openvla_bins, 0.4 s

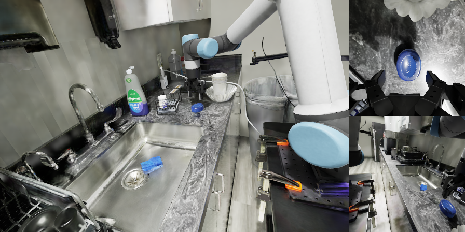R 114 -106 912, 14 88 46, 64 27 -72, 70. Camera 574, -15 -88 -46

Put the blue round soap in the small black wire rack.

128 130 129 128 127 128 211
